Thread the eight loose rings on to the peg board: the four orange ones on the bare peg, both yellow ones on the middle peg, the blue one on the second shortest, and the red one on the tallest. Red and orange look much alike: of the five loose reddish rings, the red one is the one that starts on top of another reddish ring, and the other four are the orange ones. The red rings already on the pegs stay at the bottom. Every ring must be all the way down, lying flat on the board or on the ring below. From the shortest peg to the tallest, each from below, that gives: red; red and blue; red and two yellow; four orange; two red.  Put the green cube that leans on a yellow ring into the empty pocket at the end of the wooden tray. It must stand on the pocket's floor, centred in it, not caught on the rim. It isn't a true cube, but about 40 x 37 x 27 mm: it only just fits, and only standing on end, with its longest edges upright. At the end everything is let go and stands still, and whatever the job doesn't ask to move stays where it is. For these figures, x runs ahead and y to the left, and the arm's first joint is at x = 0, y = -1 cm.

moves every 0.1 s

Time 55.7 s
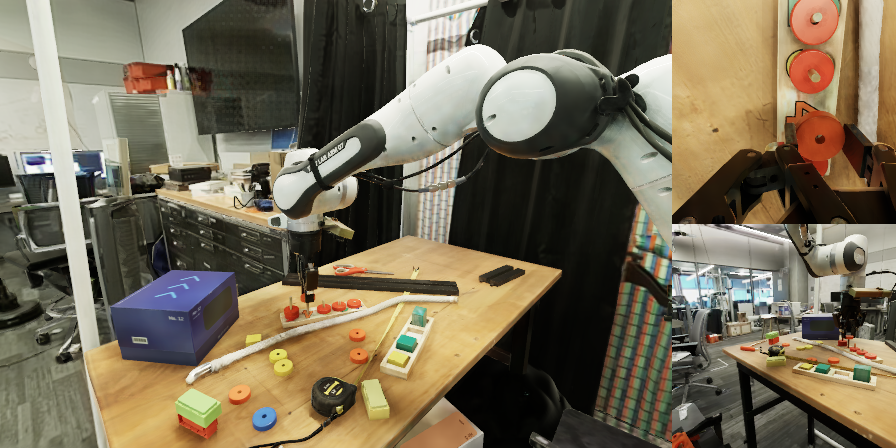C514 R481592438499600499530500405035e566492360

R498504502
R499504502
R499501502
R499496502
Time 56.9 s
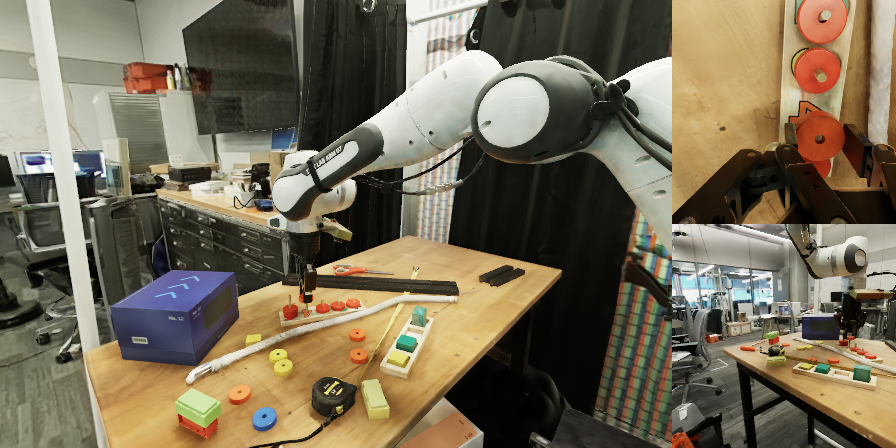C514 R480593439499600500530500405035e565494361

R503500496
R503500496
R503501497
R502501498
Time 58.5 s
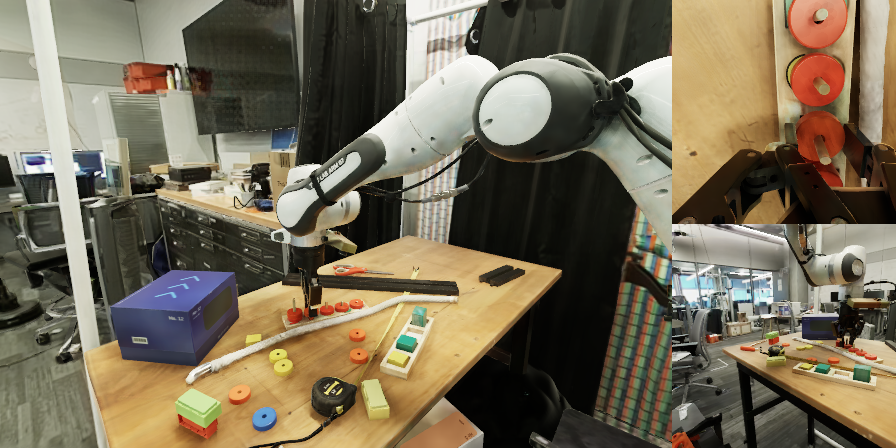C514 R483601436500600498530498405035e565493360

R493507507
R493506507
R493506507
R494506507
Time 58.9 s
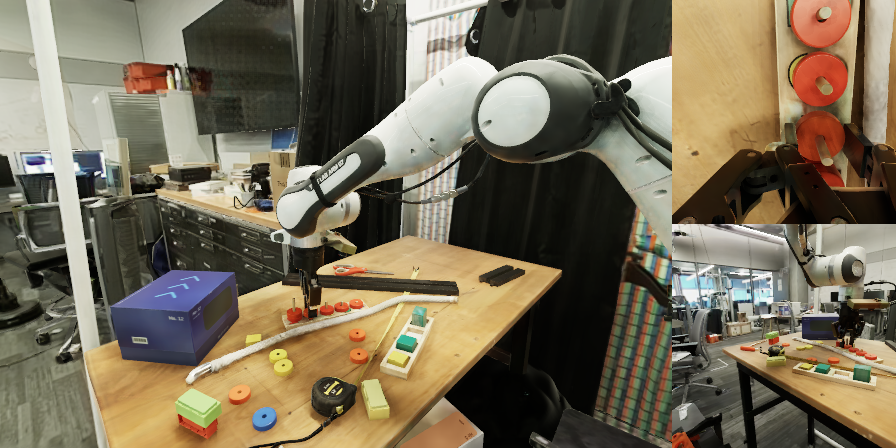C514 R482602436500600499530499405035e565494361

R495504506
R496502505
R496502504
R497502503
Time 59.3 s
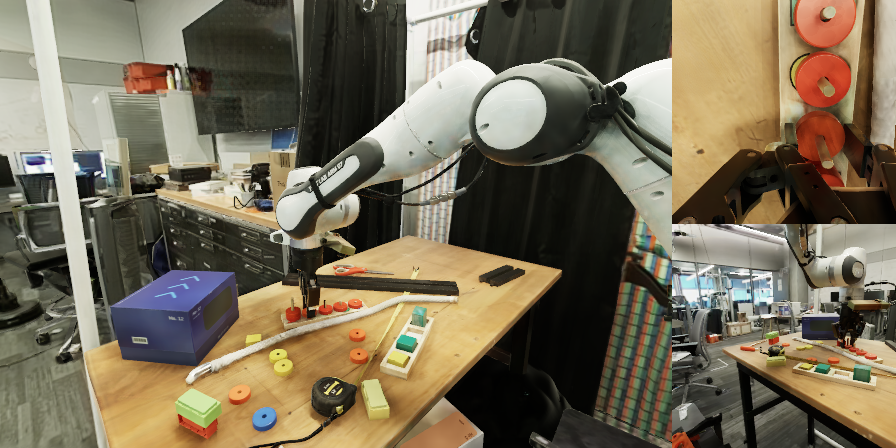C514 R481602437499600500530500405035e565494361

R499502502
hold
hold
R501502499
R501502499
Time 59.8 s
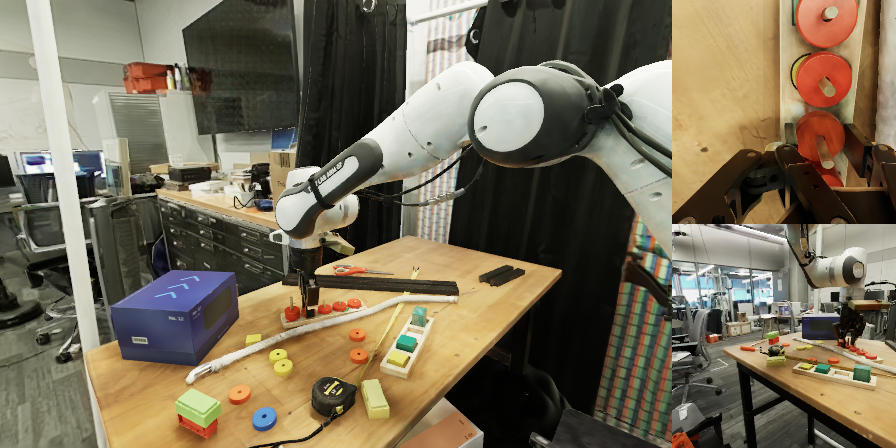C514 R481602438499600500530500405035e564495361

R501500500500500499527
R500499500500500499527
R500497500500500499527
R501495500500500499519
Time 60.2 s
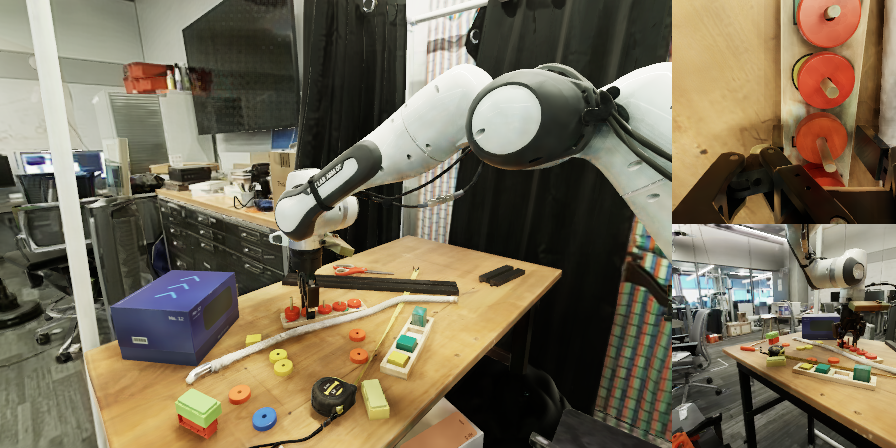C514 R481603438499600500530500405057e564495362

R501483499500500499510
R502473499
R509459493500498499500
R518448486500495498500
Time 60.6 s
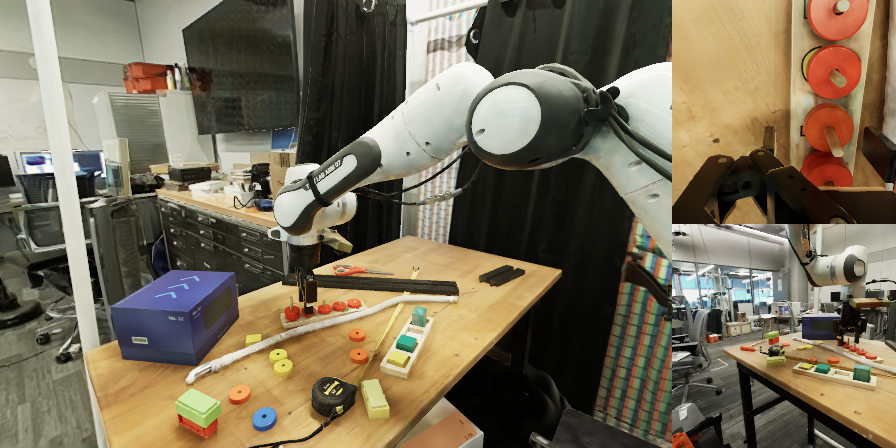C514 R479600439498600501530501405062e564495362

R541450468499493498500
R561456452499493498500
R579474438499493498500
R588487430499493498500
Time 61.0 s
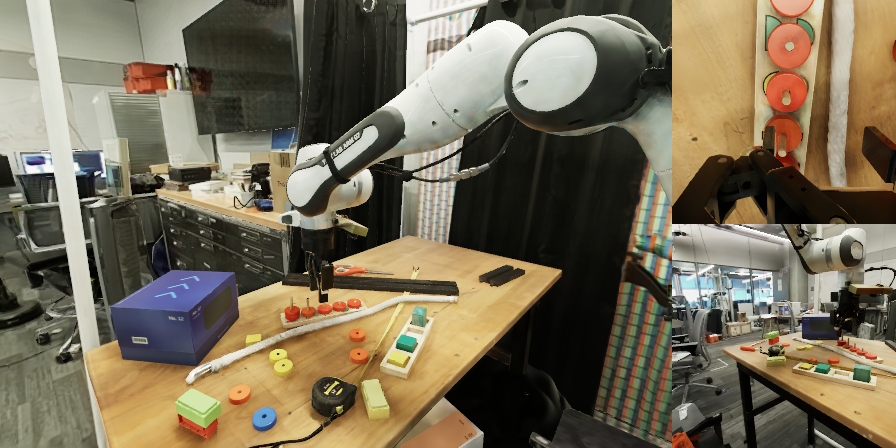C514 R491590432499600500538500407062e573484355

R576505438500492499500
R562518447500493500500
R542524461500493501500
R528525473500493501500
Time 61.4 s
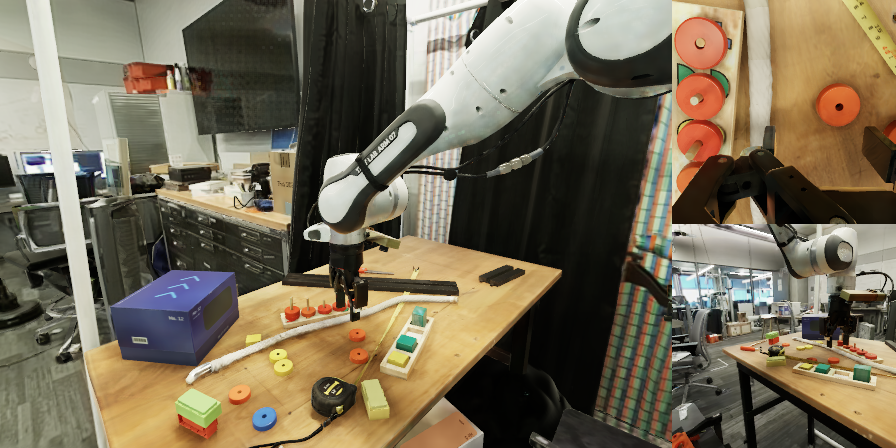C514 R506596421501600500545500411062e581476347

R518520482500495502500
R512514488
R509510492
R507509494
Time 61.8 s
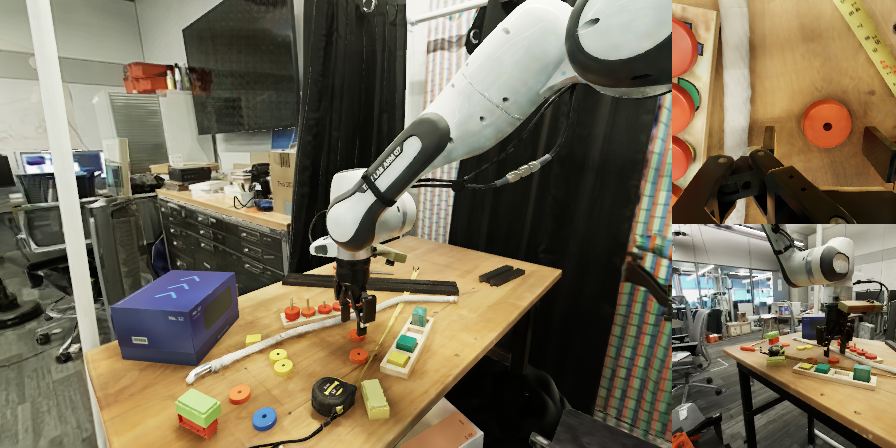C514 R508602418500600500548500412062e581476347

R506507495
R505506495
R505504495
R505502495
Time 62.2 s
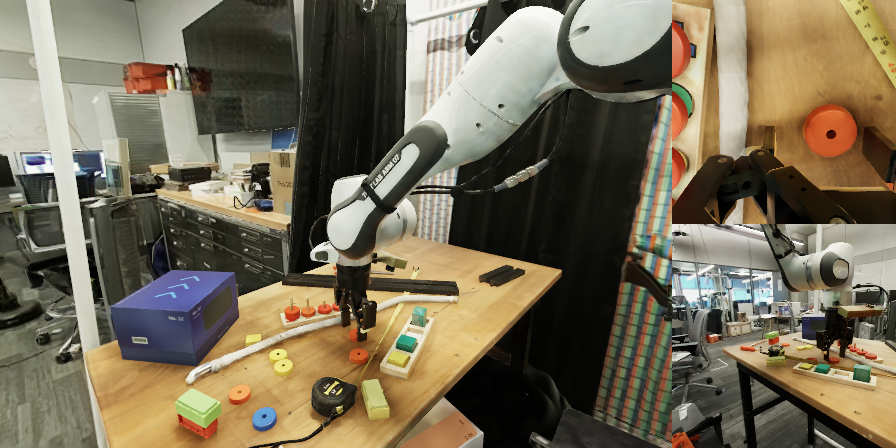C514 R508606418500600500548500413062e580477348

R506500495
R506498495
R506496495
R506495495
R506495495
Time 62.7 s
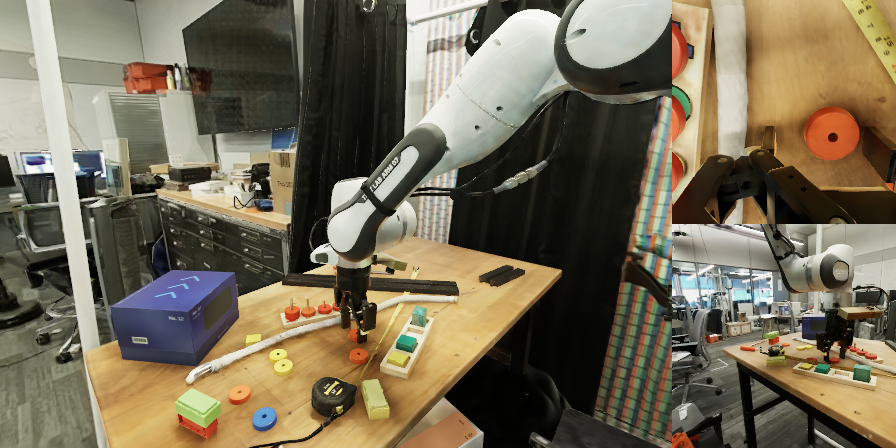C514 R508607418500600500548500413062e580477348

R506495495
R505494494
R503494495
R502494496
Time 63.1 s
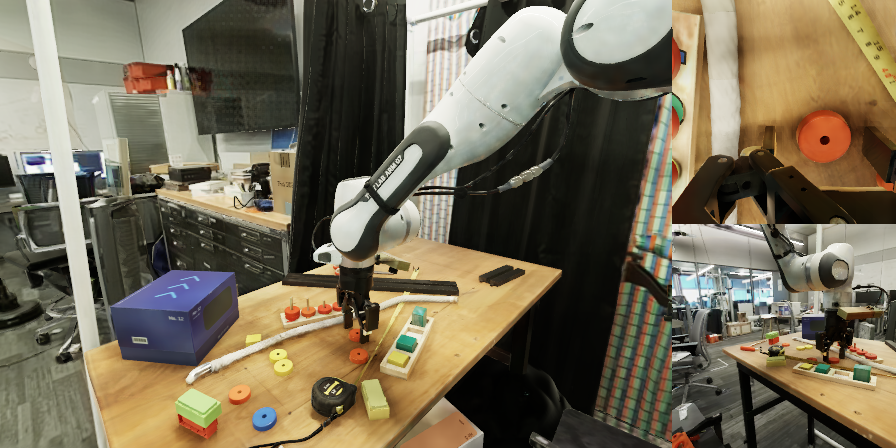C514 R509606417499600500548500412062e581476347

R501497498
hold
hold
R499502501
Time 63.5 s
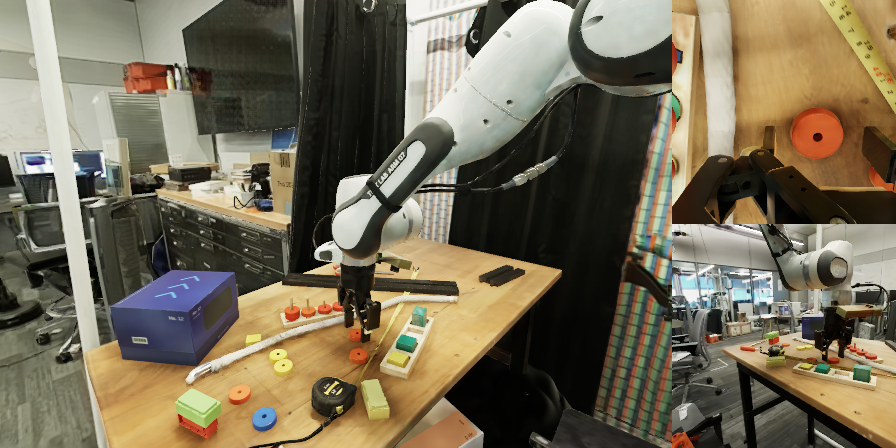C514 R510605417499600500548500412062e582475346

R499502501
R499501501
R499501501
R499501501
R499501501
R499501501
R499501501
R499501501
R499501501
R499501501
R499501501
R499501501
R499501501500500500460
R500500500500500500460
R500499500500500500460
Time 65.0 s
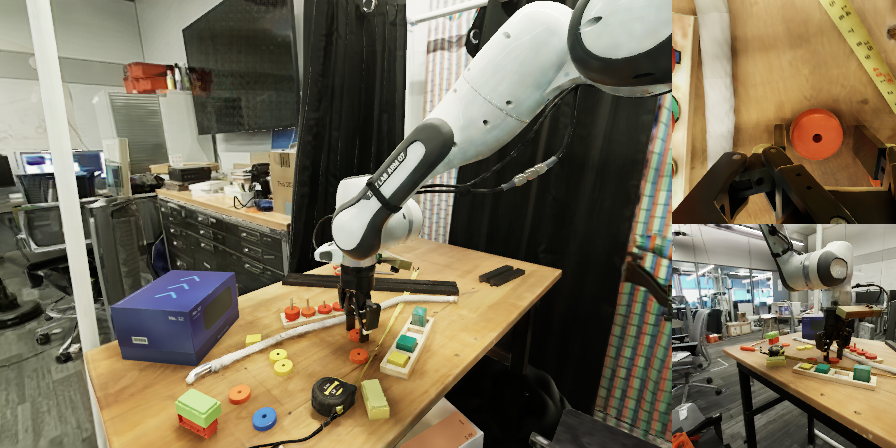C514 R510605417499600500548500412045e581475347

R500499500500500500460
R500499500500500500460
R500499500500500500465
R500499500500500500465
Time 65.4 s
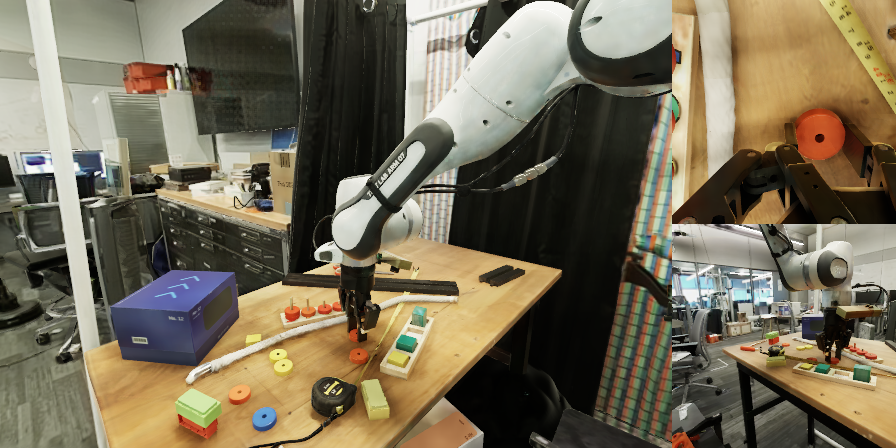C514 R510605417499600500548500412036e581475347

R500499500500500500465
R500493500
R499487501
R498473501500502499490
R498459500500504499490
R490441504499505499490
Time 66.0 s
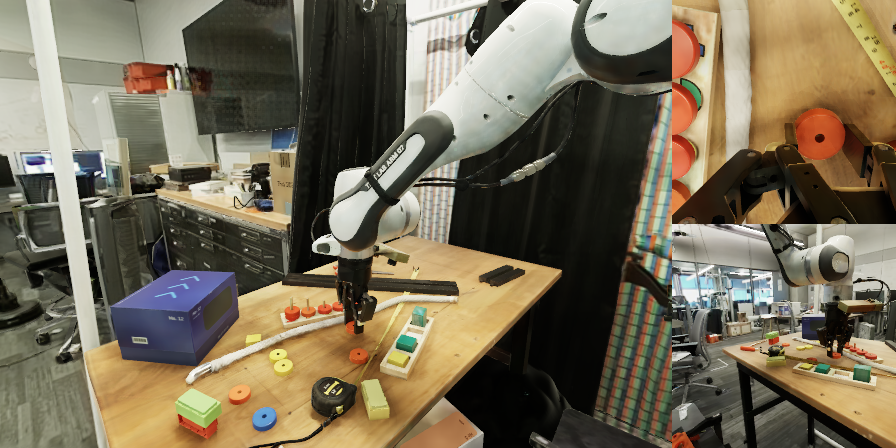C514 R508600419498600501547502412036e582475346

R482426508499507498490
R462441520499507498490
R446463530499508498490
R445492532498508497490
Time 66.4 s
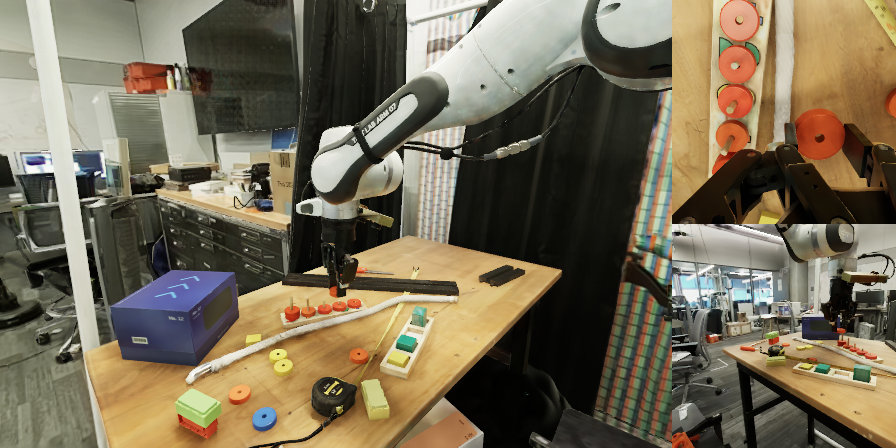C514 R497581425496600502543504410036e581475346

R449516533498508496490
R461527530498508496490
R471527526498508495490
R481520520499508495490
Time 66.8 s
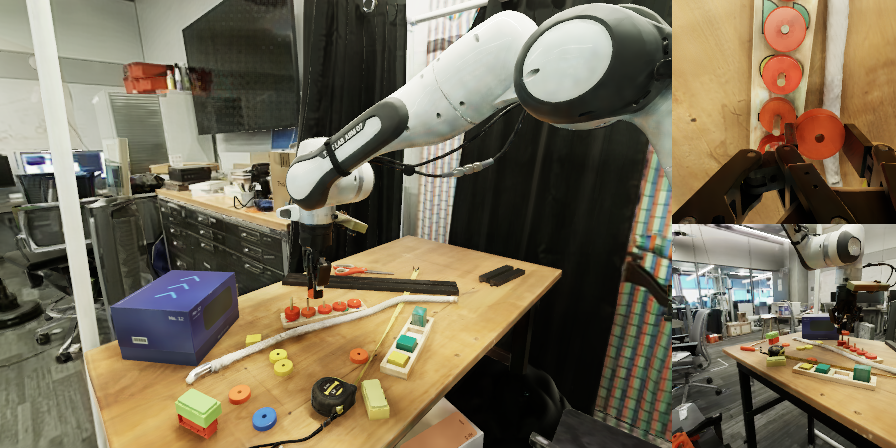C514 R485587432495600500537501407036e572484355

R486512515500508495490
R491506510500506495490
R494503507501504495490
R497502505501503495490
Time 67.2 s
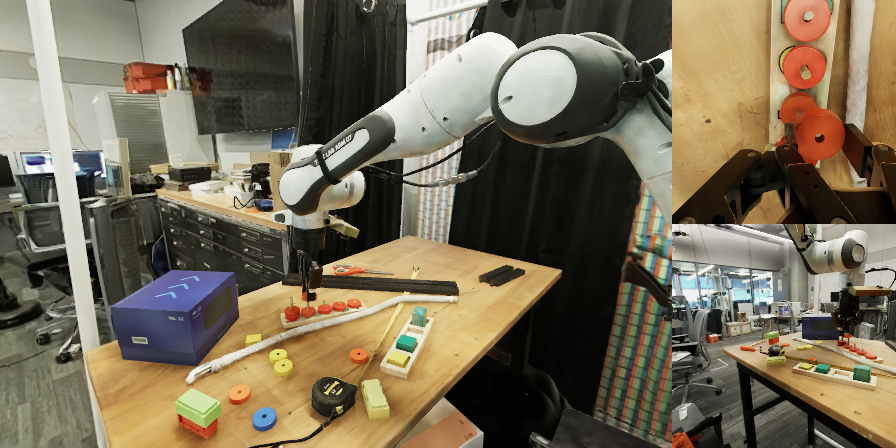C514 R482590436495600499534501406035e569489358

R499502504501502495490
R501501502501502495490
R503501501501502495490
R504501500501502495490
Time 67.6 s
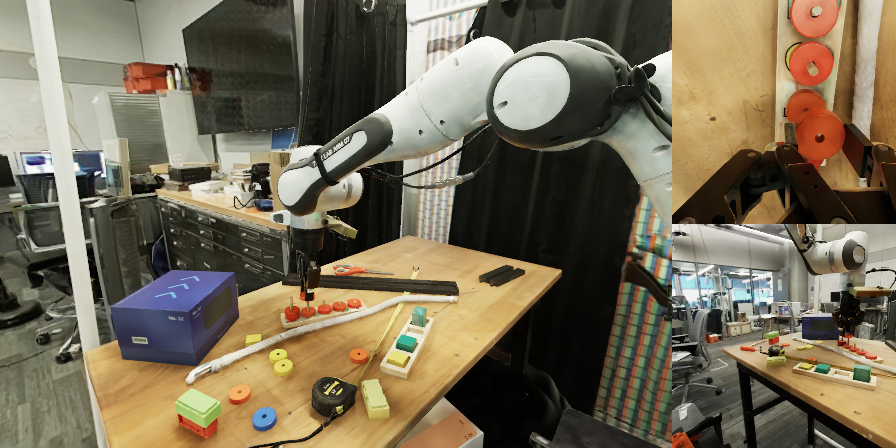C514 R481590437495600499534501406035e568490359

R504500500501502495490
R504500500501502495490
R503500500501502495490
R502500500501501497490
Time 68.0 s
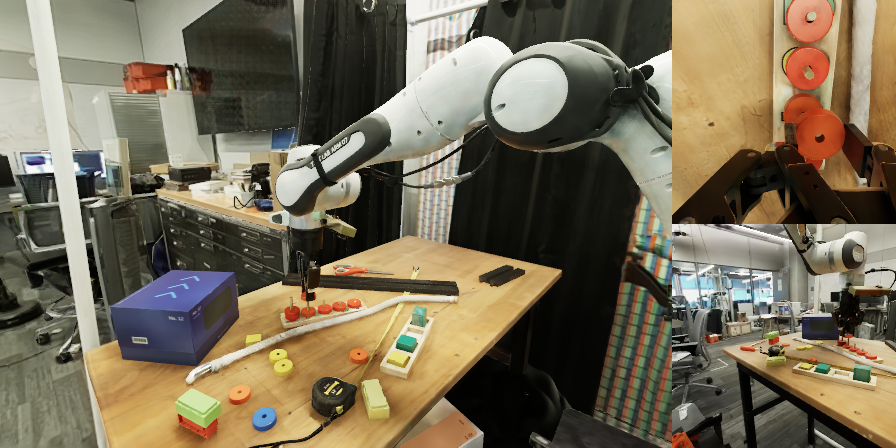C514 R481590436498600500532500405035e567490359

hold
hold
hold
hold
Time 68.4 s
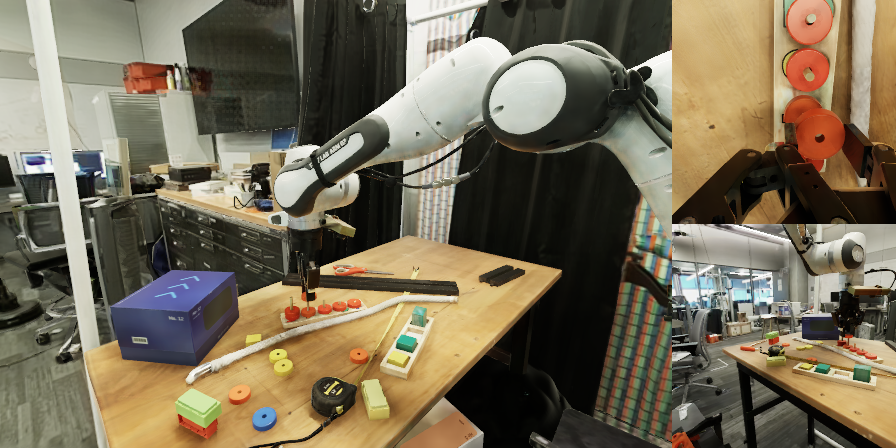C514 R482591437499600500532500405035e567490359

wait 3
R499502501
R499505503
R498505503
R498505504
R497504504
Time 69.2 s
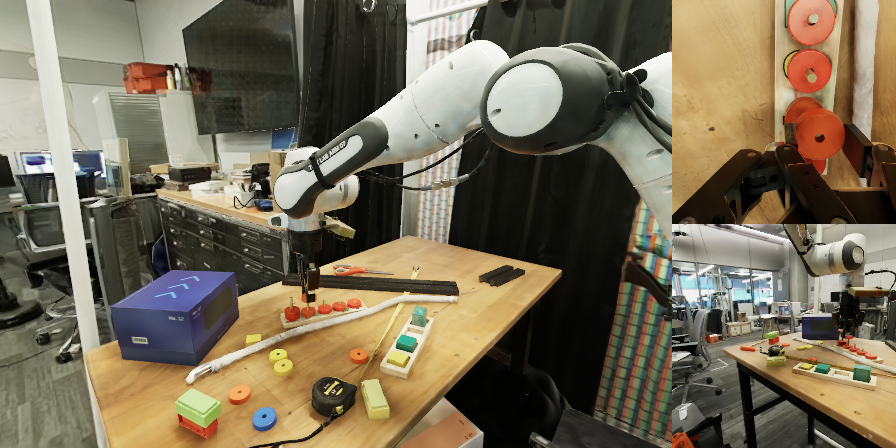C514 R482592437500600500532500405035e567491359

R497503504
R497502504
R497501504
R498502503
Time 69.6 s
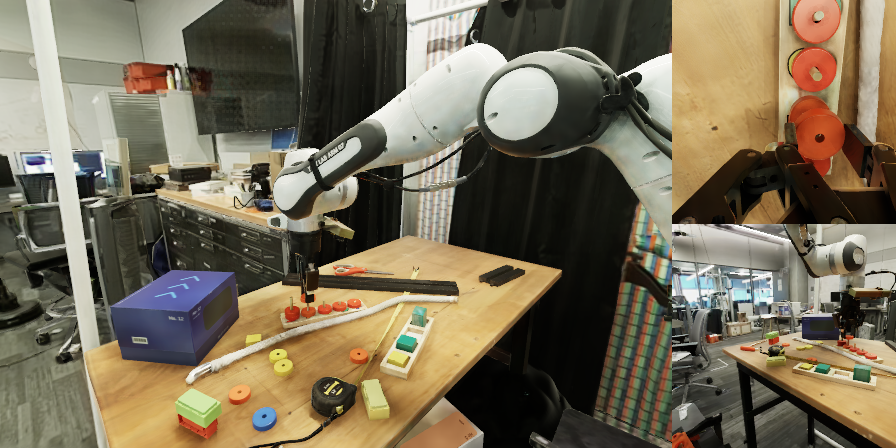C514 R481592438499600500532500405035e566492360

R499502502
R500502501
R500502501
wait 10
R500504501
R500509501
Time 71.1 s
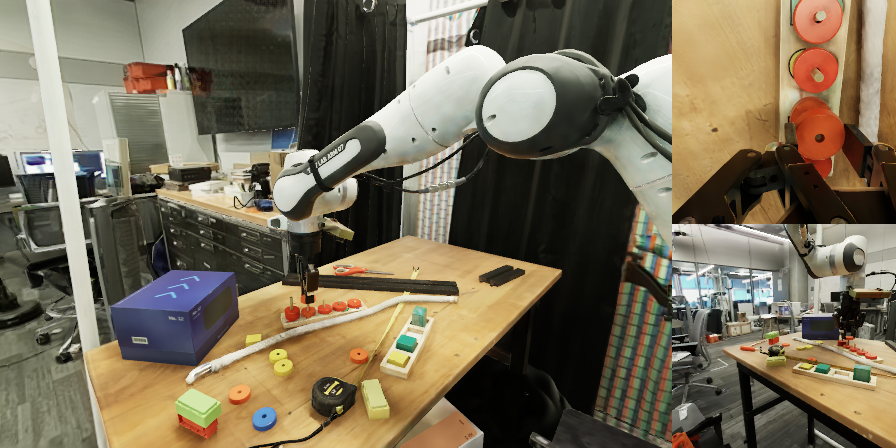C514 R481593438500600500532500405035e566492360

R500513500
R499516500
R499517500
R500517499
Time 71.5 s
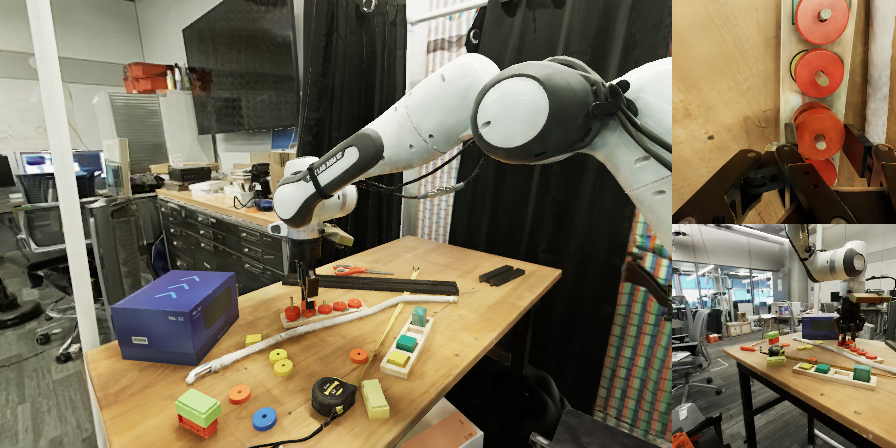C514 R481597438500600499532499405035e565494361

R500511499
R501506499
R501502498
hold
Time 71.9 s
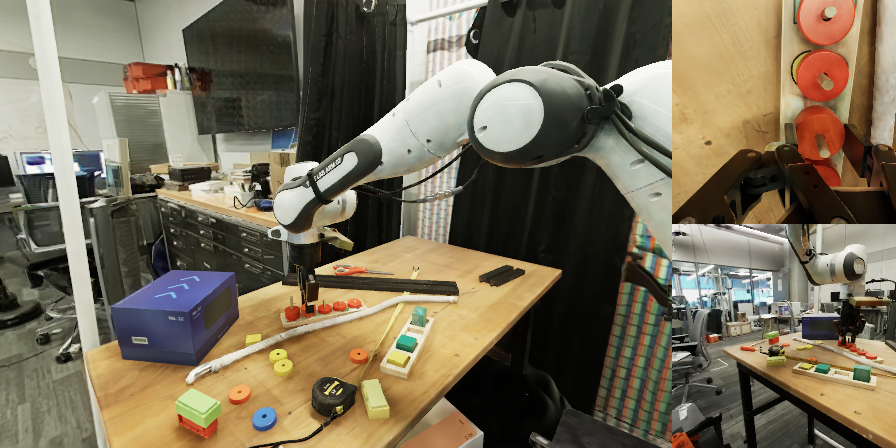C514 R481599438500600499532500405035e564495361

hold
R501500498
R502500497
R502500497
